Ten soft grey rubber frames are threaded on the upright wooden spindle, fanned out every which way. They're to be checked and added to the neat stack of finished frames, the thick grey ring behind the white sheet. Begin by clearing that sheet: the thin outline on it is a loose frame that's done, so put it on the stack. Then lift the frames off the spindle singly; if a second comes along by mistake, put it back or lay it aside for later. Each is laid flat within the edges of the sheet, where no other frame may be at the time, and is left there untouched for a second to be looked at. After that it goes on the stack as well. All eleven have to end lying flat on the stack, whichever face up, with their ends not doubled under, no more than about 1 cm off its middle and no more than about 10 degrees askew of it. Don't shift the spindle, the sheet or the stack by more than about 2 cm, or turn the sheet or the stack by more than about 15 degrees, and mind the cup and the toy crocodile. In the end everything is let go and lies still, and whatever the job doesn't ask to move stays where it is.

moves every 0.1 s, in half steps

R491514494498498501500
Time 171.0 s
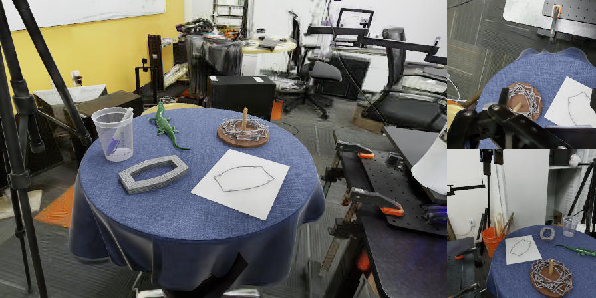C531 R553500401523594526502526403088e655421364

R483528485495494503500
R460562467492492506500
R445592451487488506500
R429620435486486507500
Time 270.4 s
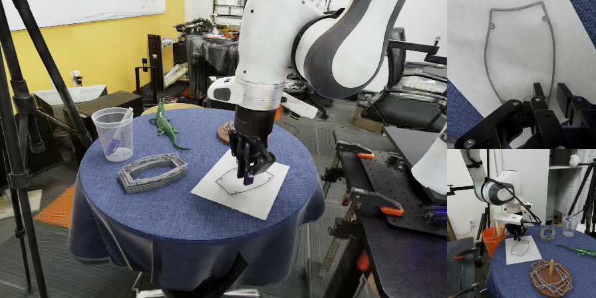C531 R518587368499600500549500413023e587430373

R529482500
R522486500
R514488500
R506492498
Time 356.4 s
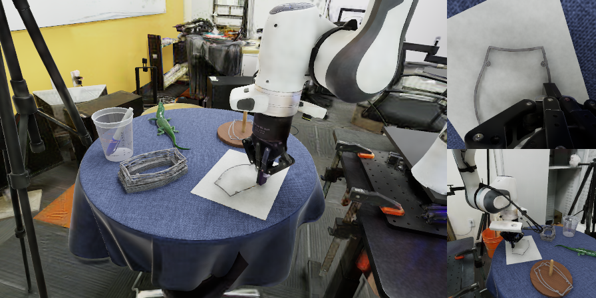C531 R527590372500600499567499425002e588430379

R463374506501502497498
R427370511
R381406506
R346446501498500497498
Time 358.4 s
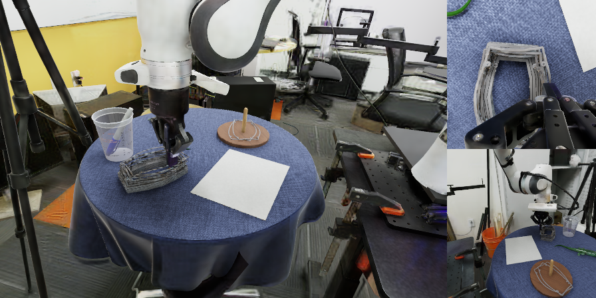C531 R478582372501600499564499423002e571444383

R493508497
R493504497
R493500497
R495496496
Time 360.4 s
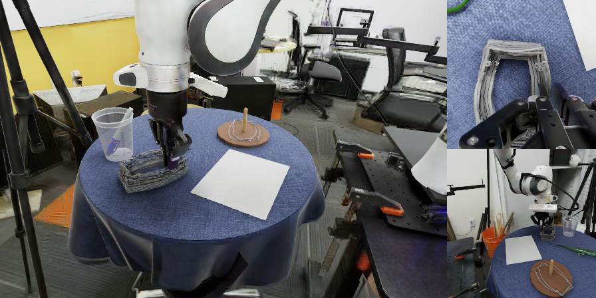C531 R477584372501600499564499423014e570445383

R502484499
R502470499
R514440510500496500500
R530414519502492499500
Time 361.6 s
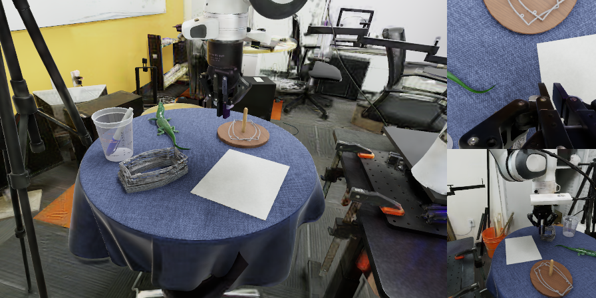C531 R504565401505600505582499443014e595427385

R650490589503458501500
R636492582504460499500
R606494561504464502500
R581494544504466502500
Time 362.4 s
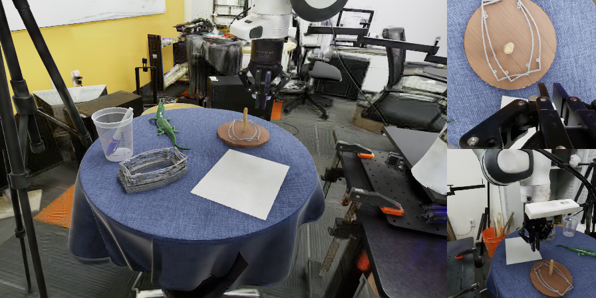C531 R529564419505600508596497473014e608421382

R519496506504492502500
R516496506504494502500
R516496506504496502500
R514496507504496502500
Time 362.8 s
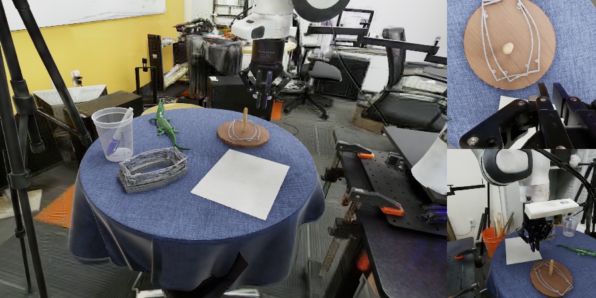C531 R530564419505600509597498474014e609421382

R513496505
R509496503
R504498499
hold
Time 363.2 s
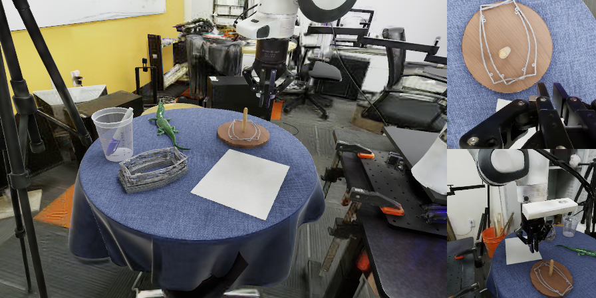C531 R532564420504599510597499475014e611420381

R498500497
R496500498
hold
hold
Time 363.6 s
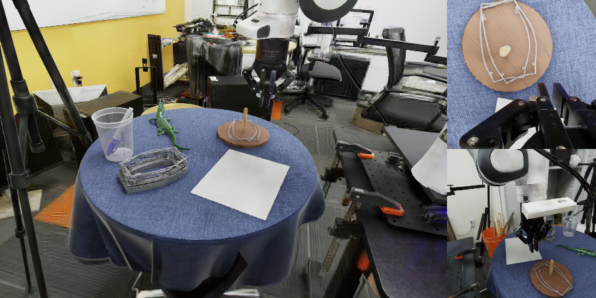C531 R532564419504599510597499476014e610420381

hold
R498518504
R499536506
R500564507
R501588509
R501598509
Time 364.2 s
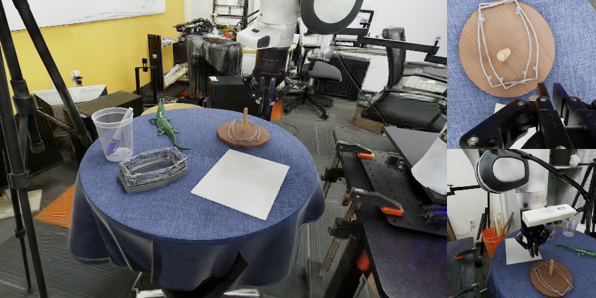C531 R532570420503599511597499477014e607422385

R500596510
R497584509
R491572511
R488560511
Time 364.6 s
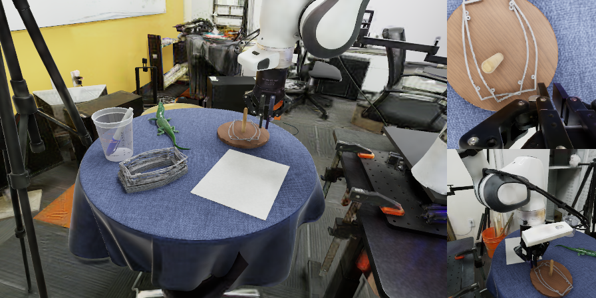C531 R534581421503599510597499477014e600426392

R487552509
R487546509
R487542506
R488538508
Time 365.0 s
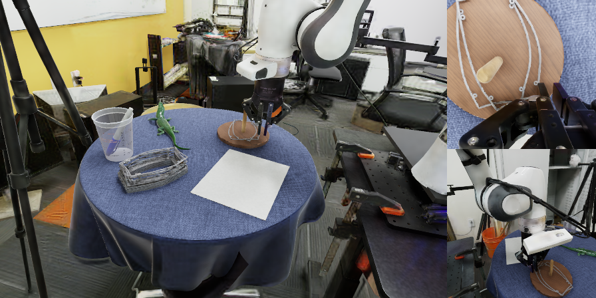C531 R534586422503600509597499477014e596429395

R490534507
R490526507
R490520507
R490516507
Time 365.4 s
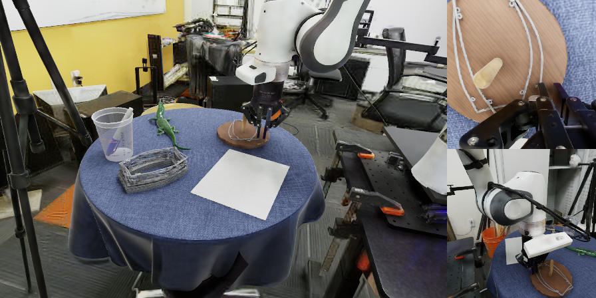C531 R534588422503600509597499477014e594430396

R490512507
R493512504
R495508503
R498506501
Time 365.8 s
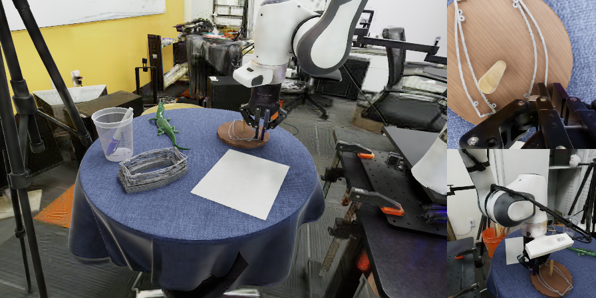C531 R532590422504599510597499475014e592431397

hold
hold
hold
hold
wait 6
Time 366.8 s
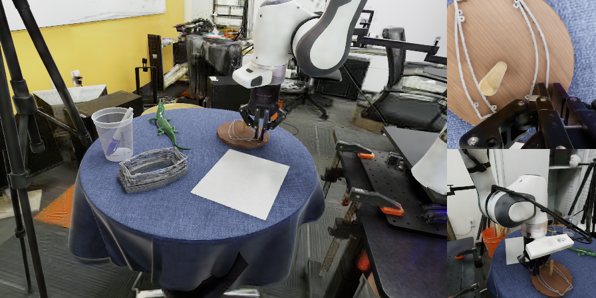C531 R532590423504599510597499475014e592432397

R502496499500500500486
R501496502500500500486
R502496499500500500490
hold
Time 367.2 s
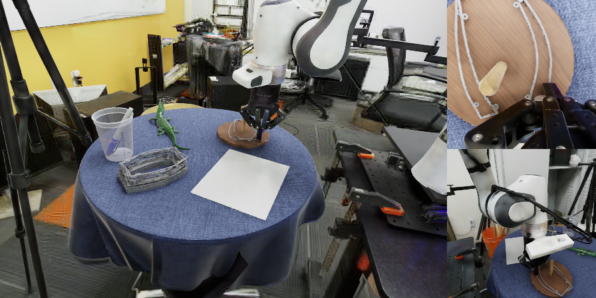C531 R532590423504599510597499475003e592432397

R501486502
R501474502
R502448506
R506428508
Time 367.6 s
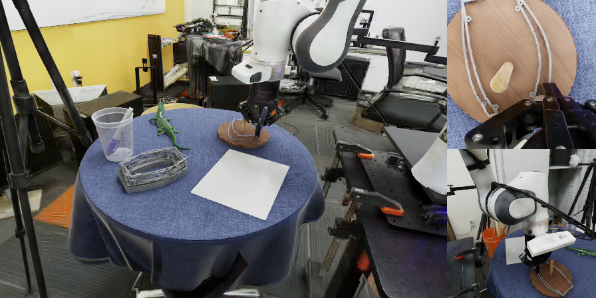C531 R531587424502599511597500475003e594430395

R509402520
R513382530
R514374541493498497497
R514372549492498498497
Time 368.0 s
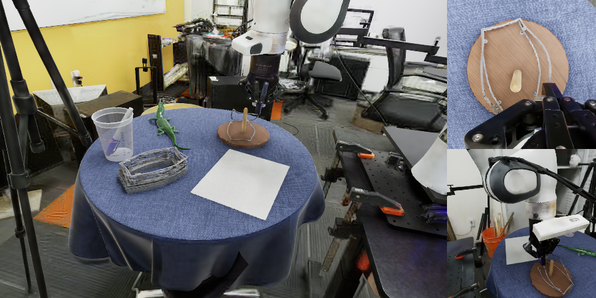C531 R530571430502599511597501474003e604424390

R513370540487498499497
R507370529486496500497
R504376509483496500497
R502382496483496500497
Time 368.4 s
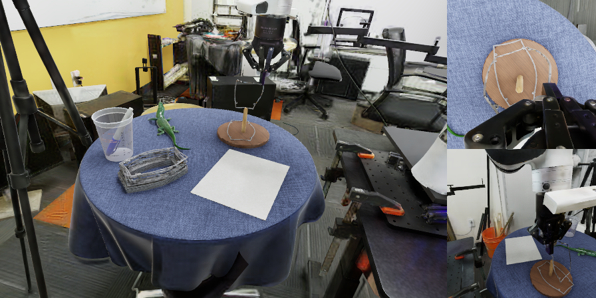C531 R531552437501600507597501474003e614419382

R501412487483496500497
R502438484484496501497
R502468484486496500497
R500488486487498499497
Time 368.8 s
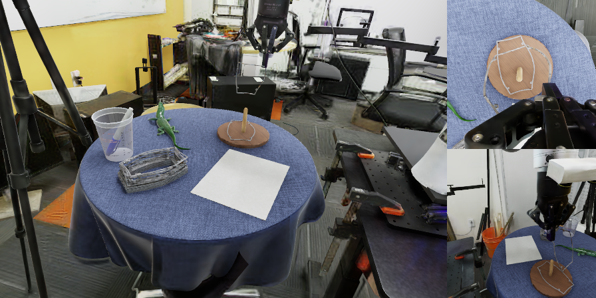C531 R531542436501600504597501475003e618418377

R499498488489498498497
R499500488490498500497
R498500489490498500497
R498500489490498500497
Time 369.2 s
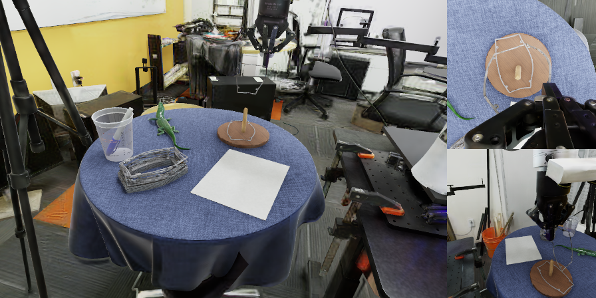C531 R532542436501600503597500475003e619418377

R497500492493498500497
R494500495
R495502496
R496504498
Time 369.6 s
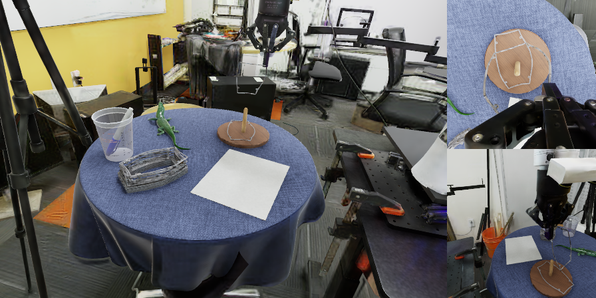C531 R531541435501600500597499476003e619418377

R497504499
hold
hold
hold
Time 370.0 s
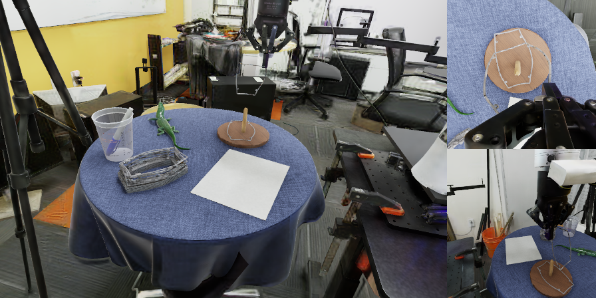C531 R531542435501600500597499476003e618418378

hold
hold
R497500481500516500497
R490500461500534500497
R482500420500558500497
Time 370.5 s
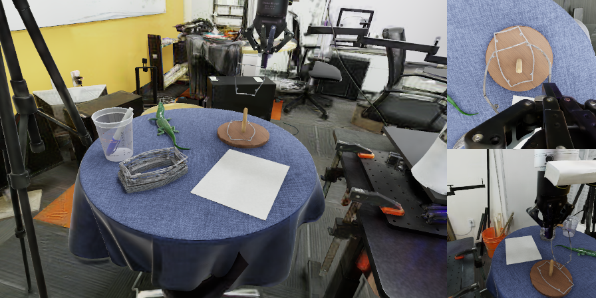C531 R530542432501600499594499467003e618418377

R477500388502574499497
R483508361502588499497
R491514351503596498497
R507530357504596499497
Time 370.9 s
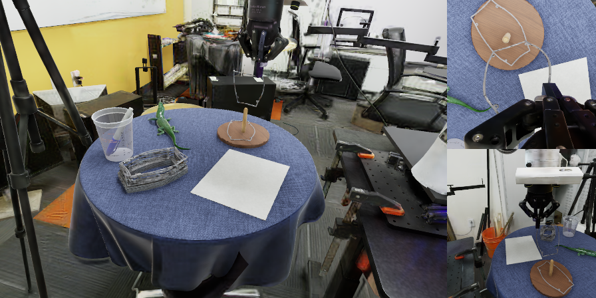C531 R524544412502600497572496431003e618418373

R517544365506596501497
R524560375507584503497
R530568380507572503497
R528574384506548505497
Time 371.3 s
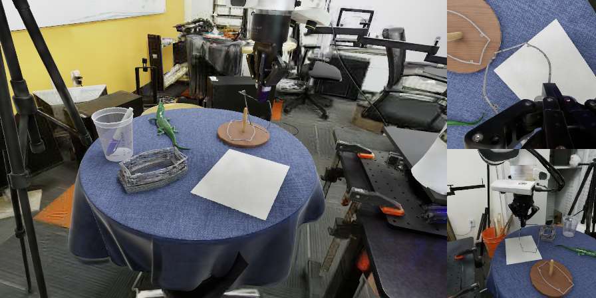C531 R525552392503600497540496408003e617418370

R523578385506528505497
R503586391505516504497
R486594398503510505497
R458604417502506503497
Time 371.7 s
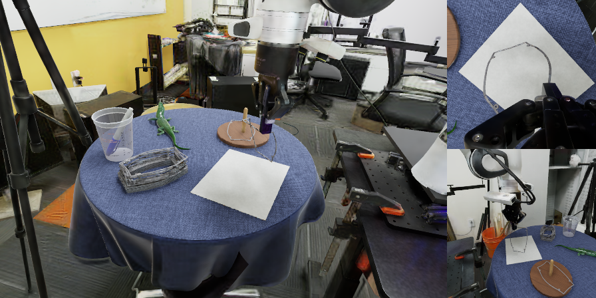C531 R526564376501600499533498405003e611419371

R440614430
R432624440
R430632446
R444622461
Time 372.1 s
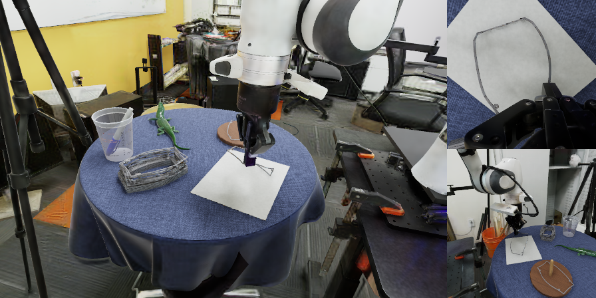C531 R518579367501600499532498405003e594426381

R459608472
R473580482
R480556489
R487530492505500504497
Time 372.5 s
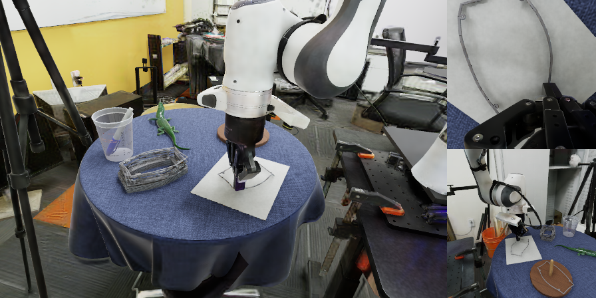C531 R514591365503600497531496405003e582435385

R491514494506500505497
R495504496506498505497
R498502497503498505497
R499502498503498505497
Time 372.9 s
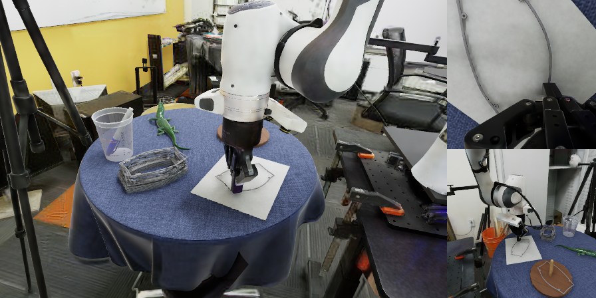C531 R513592364502600497531497405003e580436385

R501502497503498505497
R503502498503500505520
R505502497502500503520
R508502497501500502518
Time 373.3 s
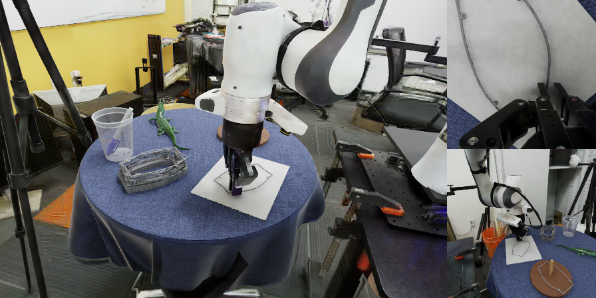C531 R512592364500600499531499405018e580436384

R507500500500500500509
R507480503
R505462504
R529452514500492500500
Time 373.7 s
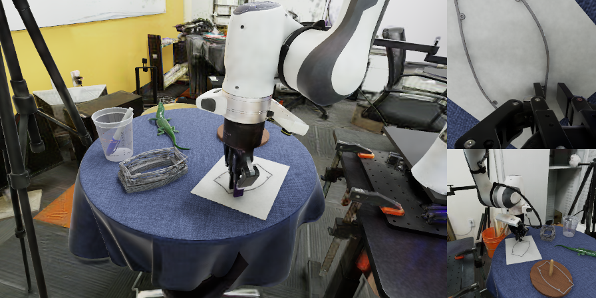C531 R513591364499600499532499405023e581435383

R555446523501484497500
R564456527501480497500
R561466526501478497500
R545476516501484497500
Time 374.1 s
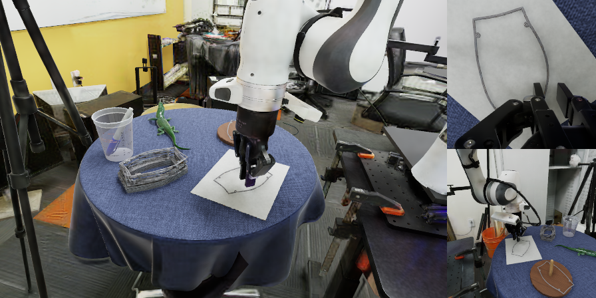C531 R519587367500600500539500408023e587431384

R526482506499490498500
R513486501497494499500
R506488498
R504490499
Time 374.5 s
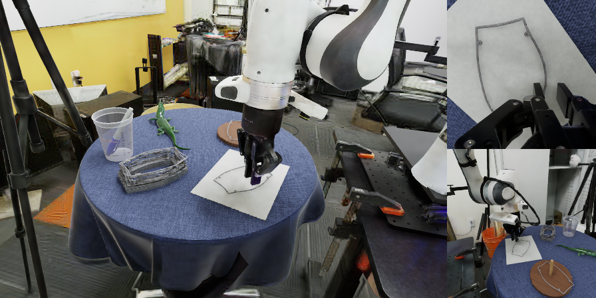C531 R521586367500600500542500409023e589429383

R504490499
R504490502
R504492502
R503496501
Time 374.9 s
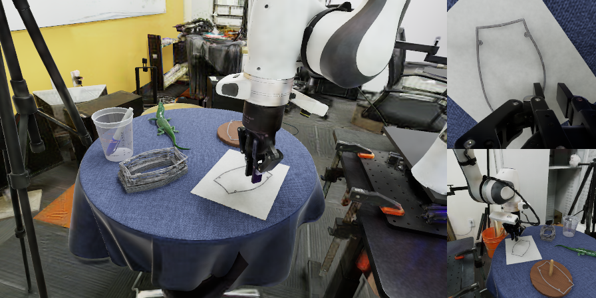C531 R522585368500600499543499410023e590429384

hold
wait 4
R497514499
R494528499
R493542500
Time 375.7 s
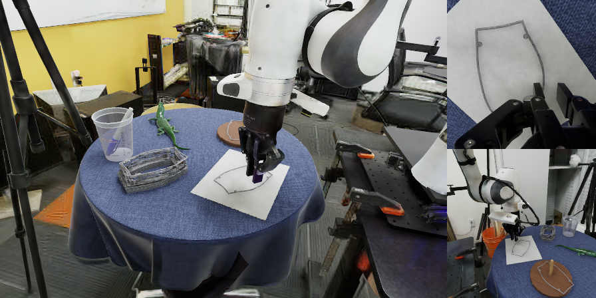C531 R522586368500600499543499410023e590429384

R492552498500502500500
R488550496
R485546496
R483536497
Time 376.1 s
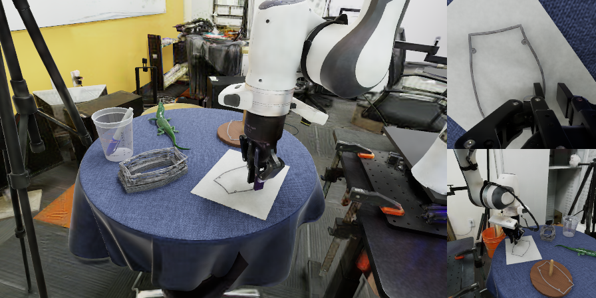C531 R523590367501600498542498409023e586431384

R482526498
R483518500
R483514500
R484514501
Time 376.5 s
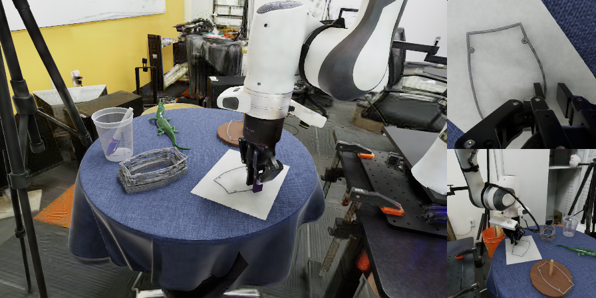C531 R523591367501600498542498409023e585432384

R486514500
R487514499
R492512498
R494508499
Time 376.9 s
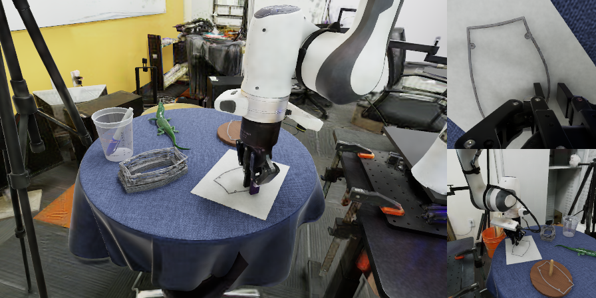C531 R521593367500600499542499409023e583434385

hold
hold
hold
R500500500500500500477
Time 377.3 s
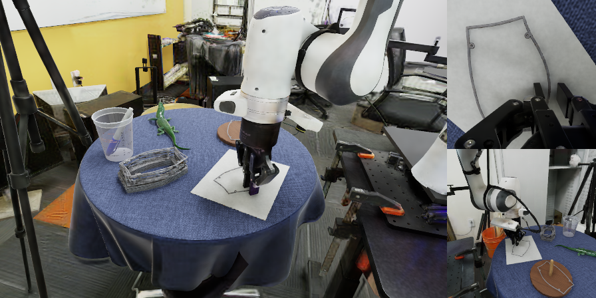C531 R521593367500600499542499409021e583434385

R500500500500500500477
R501500497500500500481
R504500492499500498491
R505486494
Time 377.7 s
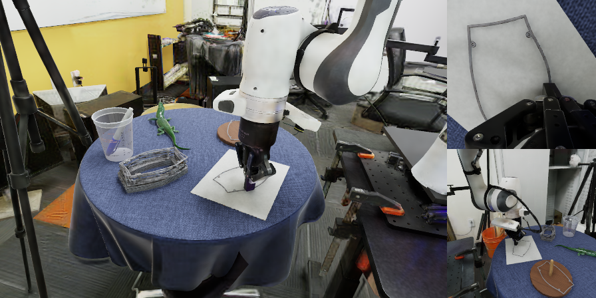C531 R520593368500600499542499409002e583434385

R505474494
R505442497
R507412503
R490380514
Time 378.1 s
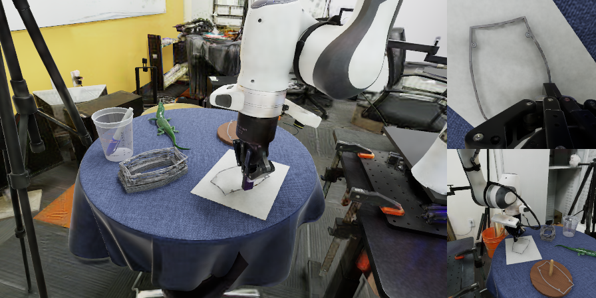C531 R518588365499600497541497409002e586432384

R476358521
R433384522507500496498
R394420519505500497498
R363458511
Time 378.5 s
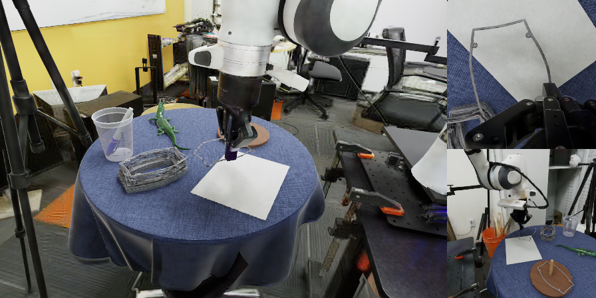C531 R506572367497600500541501409002e592428382

R345488504498500494498
R335508503497500492498
R329516505499502491498
R354522505499502491498
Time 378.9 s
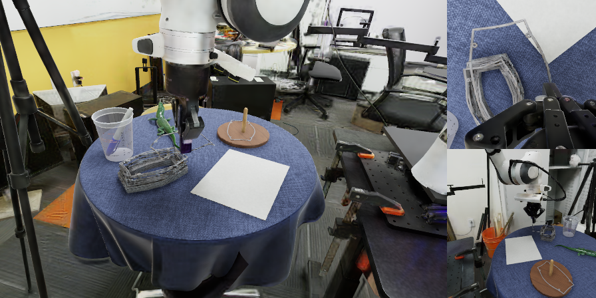C531 R485570366497600499541500409002e582435385

R378522506500502493498
R418524505500502493498
R450520508501502494498
R474518508
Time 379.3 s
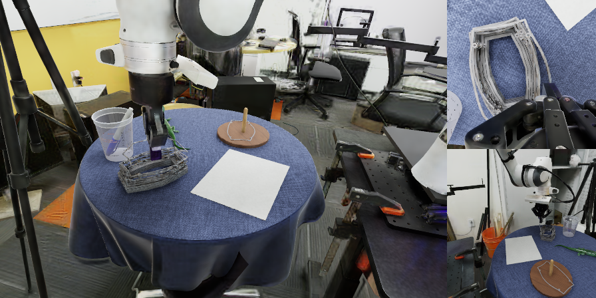C531 R470575366499600498540499408002e571445386

R488516511
R497512509
R500510510
R498510508
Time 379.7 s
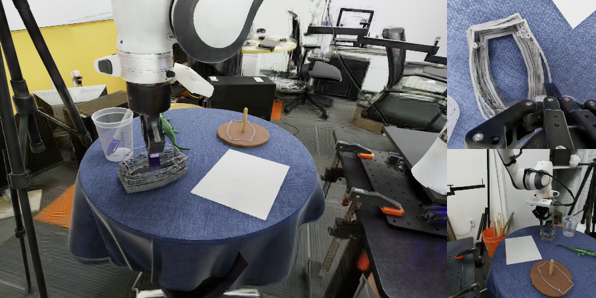C531 R469579366500600498540498408002e568449387

R498508508
R497510509
R496510508
R496508508
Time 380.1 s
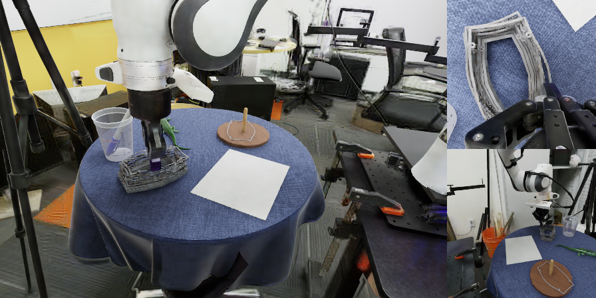C531 R470582366501600498540498408002e567450387

R493508507
R493502507
R493498507
R493494507
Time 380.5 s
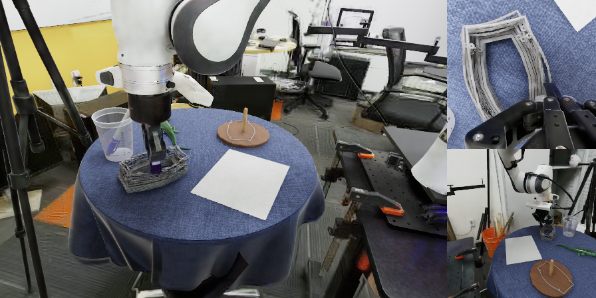C531 R470583366501600499540498408002e566451387

R493494507
R493494507
R495494506
R498494504
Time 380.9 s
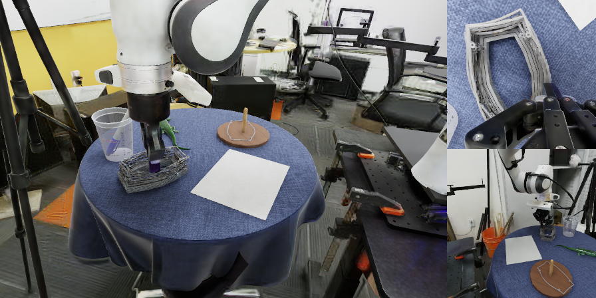C531 R469583367500600499539499408002e566451387

R499496503
hold
hold
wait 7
R503498501500498500514
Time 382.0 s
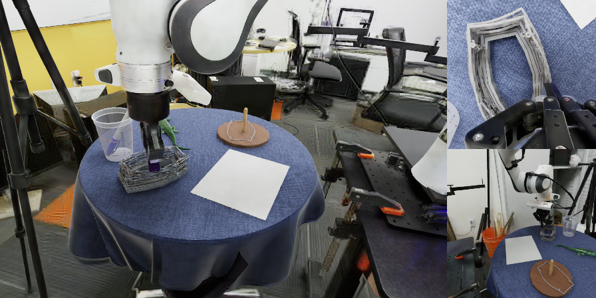C531 R469583367500600499539499408002e566451387

R504498499500498500512
R503498501500498500512
R503498501500498500506
R503482501
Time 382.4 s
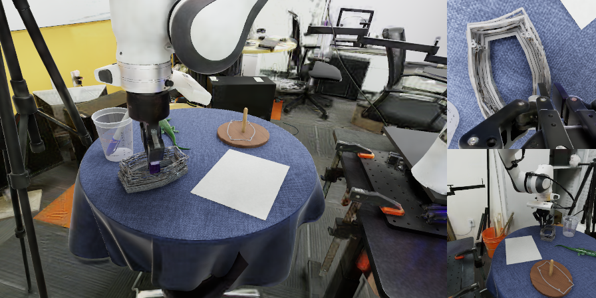C531 R469583367500600499540499408014e567451387

R503466501
R515436519500494500500
R529412536501490497500
R560410578498480497500
